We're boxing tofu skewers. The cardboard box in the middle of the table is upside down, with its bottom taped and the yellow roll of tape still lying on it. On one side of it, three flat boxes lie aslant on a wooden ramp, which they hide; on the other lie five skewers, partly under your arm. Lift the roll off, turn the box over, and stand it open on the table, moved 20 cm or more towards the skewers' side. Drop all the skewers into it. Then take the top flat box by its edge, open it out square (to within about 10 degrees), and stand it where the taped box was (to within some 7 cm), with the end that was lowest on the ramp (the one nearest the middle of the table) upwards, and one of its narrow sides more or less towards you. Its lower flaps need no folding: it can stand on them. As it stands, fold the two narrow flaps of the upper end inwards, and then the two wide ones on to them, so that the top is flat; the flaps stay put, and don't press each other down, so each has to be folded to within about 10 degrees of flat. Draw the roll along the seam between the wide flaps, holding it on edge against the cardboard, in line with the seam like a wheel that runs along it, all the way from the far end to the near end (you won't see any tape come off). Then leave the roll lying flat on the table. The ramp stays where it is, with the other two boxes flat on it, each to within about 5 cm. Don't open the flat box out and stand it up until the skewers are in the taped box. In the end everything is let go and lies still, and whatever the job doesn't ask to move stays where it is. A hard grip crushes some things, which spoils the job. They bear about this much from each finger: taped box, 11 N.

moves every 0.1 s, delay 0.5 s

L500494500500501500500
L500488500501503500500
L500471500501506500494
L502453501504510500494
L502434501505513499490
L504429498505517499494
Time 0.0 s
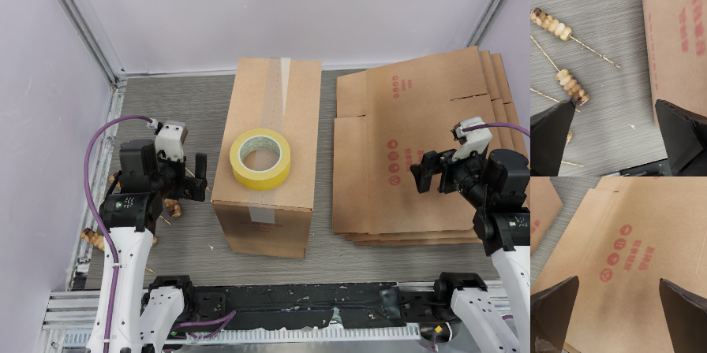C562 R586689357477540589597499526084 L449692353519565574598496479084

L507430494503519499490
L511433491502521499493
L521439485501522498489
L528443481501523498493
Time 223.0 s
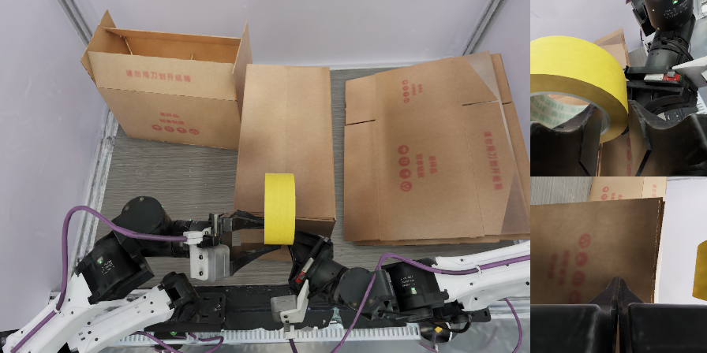C562 R503674311420522555492404526000 L502649301600500495496547412023

hold
L499504501
L500506502498499502490
L501507503498499502490
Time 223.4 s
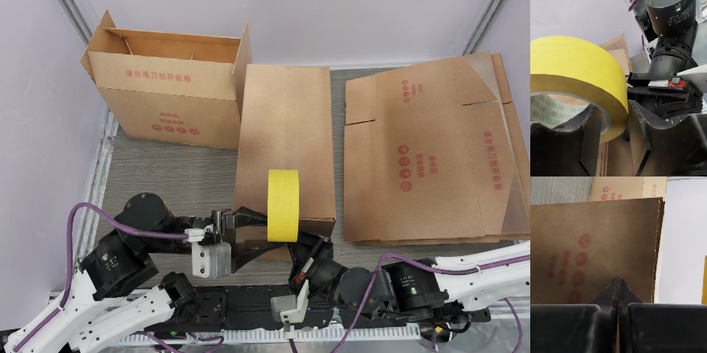C562 R503674311420522555492404526000 L503647301600497494496549413023

L501507502498499502490
L501507502498499502490
L501506502498499502490
L501506502498499502490
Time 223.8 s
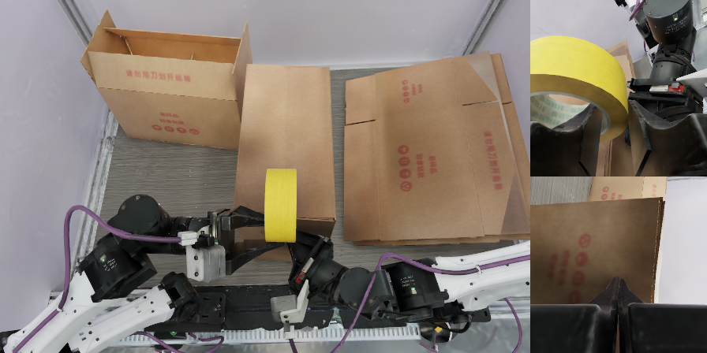C562 R503674311420522555492404526000 L503645300600494492496551414023

L501506502
L501506501
L501505501
L501503501
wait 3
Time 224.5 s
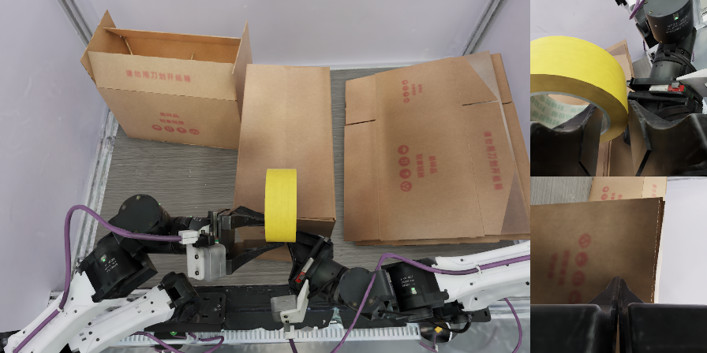C562 R503674311420522555492404526000 L503645300600495493496550414023

hold
hold
hold
L499498499
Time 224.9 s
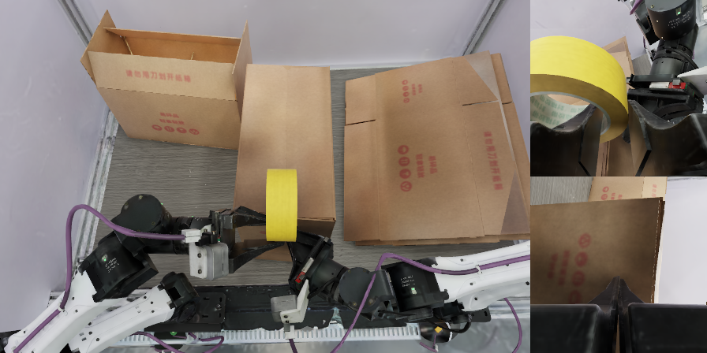C562 R503674311420522555492404526000 L503647301600496494497549413023

R501499497500500500514 L495498504501498501490
R503498495500500500507 L492498509501495502490
R506496489500500500513 L483497520501488503490
R510494485 L474493528502484504490
R508493484500499500507 L477490521503487503490
R510489483500498501512 L476488519504488503490
R512487483500499502512 L477491516504490505490
R511487484499499502508 L479494515503491505490
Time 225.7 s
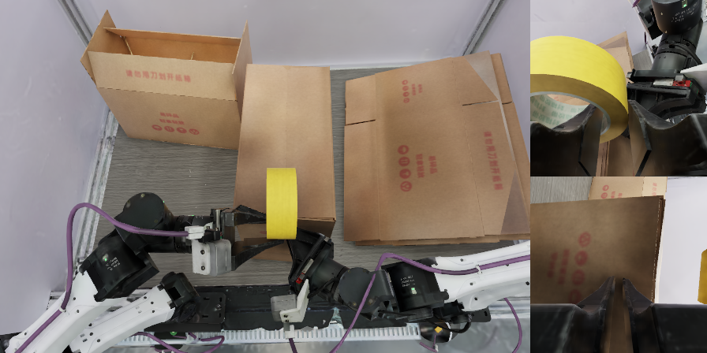C562 R504674311420522556492404526009 L502648303600499498498548412023

R511486483499499502511 L476494523502487506490
R511486484499500502510 L477497522501488507490
R510485486500500502508 L481497516500492506490
R508483487499500503505 L478496520500489506490
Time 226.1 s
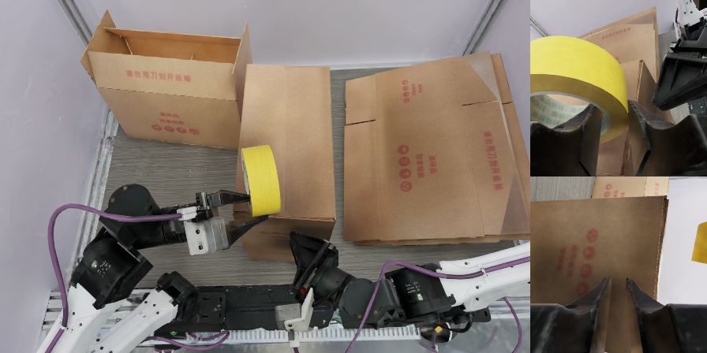C562 R506675307420523556490404525021 L495647313599503517514547413023

R507481491499500504500 L478497520499489506490
R505480492499500505500 L481496516500491505490
R503481494499500505500 L479496520500489505490
R502482495499500505500 L478497522499489506490
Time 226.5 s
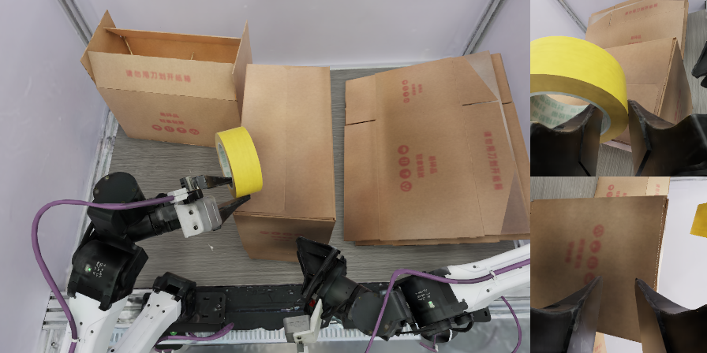C562 R509675303420524555488404525035 L487646323593508536528548417023

R501482496499500504500 L480496519499489505490
R500483495499499504500 L477495524499487506490
R500483495499499504500 L475496526498485506490
R500485496498499504500 L476495522499486505490
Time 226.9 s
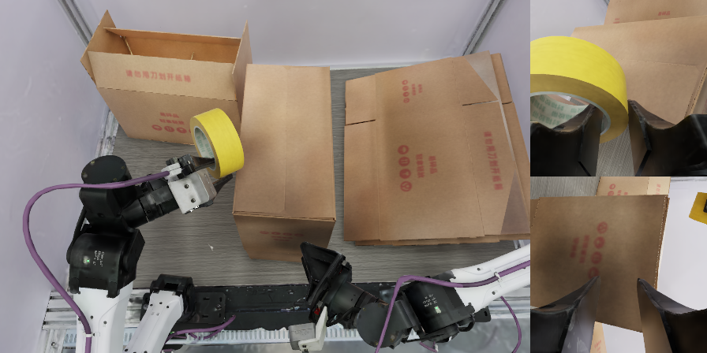C562 R510674300420525555488404525040 L479646332585514551539548421023

R501490498499499503500 L476501522496485505490
R501496500 L476508520492485504490
L480519512486486503490
R499502499 L483526506483487501490
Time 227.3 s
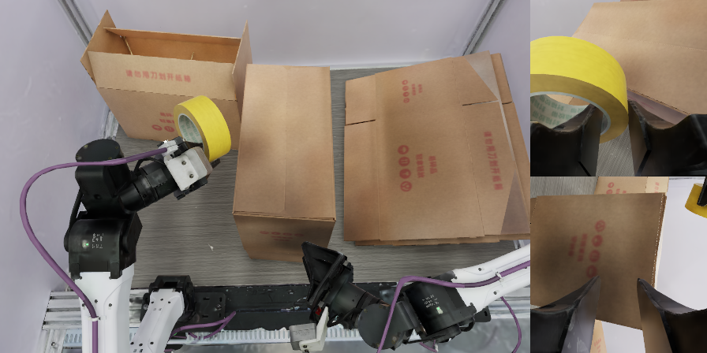C562 R511673300421524556489404525040 L473646340577519561547546425023

R499502499 L486534499479487500490
R499502499 L489539495477488499490
R499502499 L491545495475488499490
R499502499 L492550495473489499490
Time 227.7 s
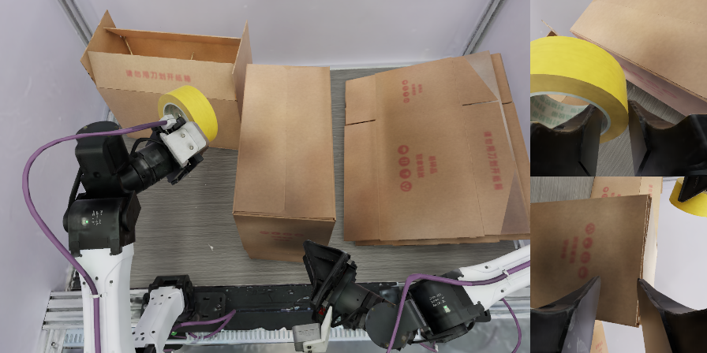C562 R511669300419521555492404526040 L466649349566528570556543429023

R499502500 L492554494472489499490
R499502500 L492554493471488500490
R499502500 L492554492472488501490
R499502500 L493553491472488502490
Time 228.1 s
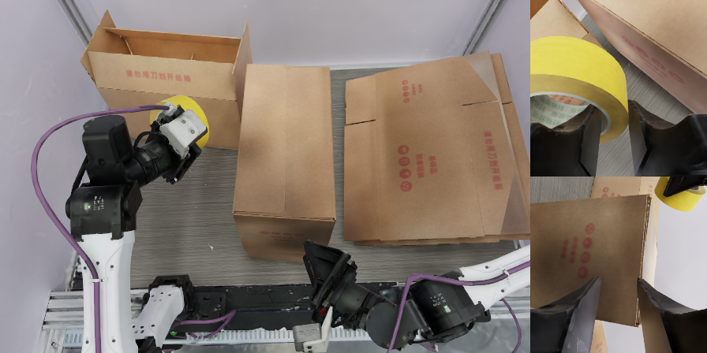C562 R511669299419521555492404526040 L461658351555542572566531431023

R499502500 L492553491473488503490
R499502500 L491554490472488504490
R499502500 L490554489472488506490
R499502500 L490554488472487507490
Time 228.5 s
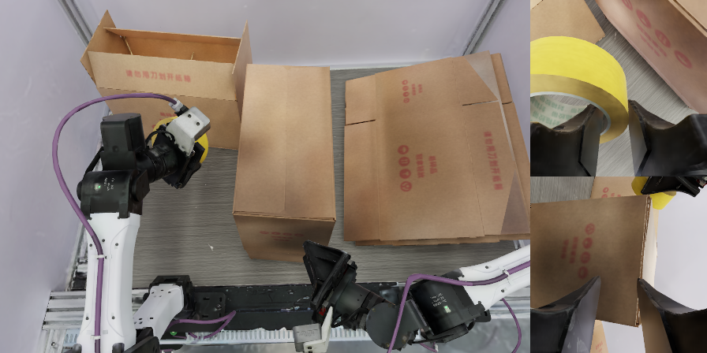C562 R511669299419521555492404526040 L459671352548558566572516433023

R499502500 L493539486479490505490
R499502500 L492539485479490506490
R499502500 L491539485478490507490
L493533485481492506490
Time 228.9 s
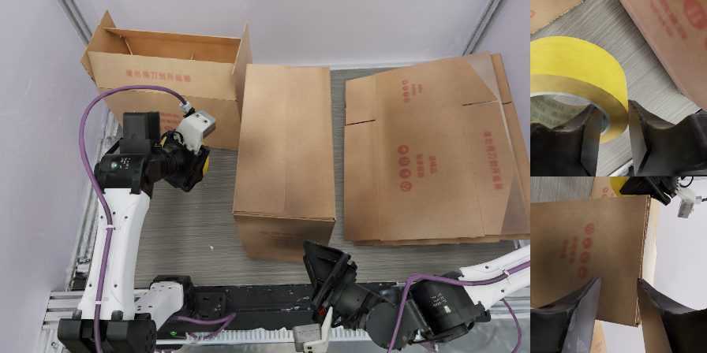C562 R511669299419521555492404526040 L456687353538576553580503440023

L492540484478491508490
L491542483478490510490
L492533484482492509490
L490538483480491511490
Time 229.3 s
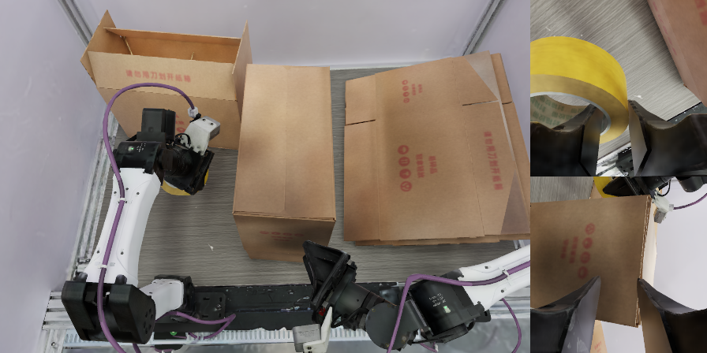C562 R511669299419522555492404525040 L454699353528587541585497447023

L488540481479490512490
L489531481482492510490
L489535479481492510490
L489535477481493510490
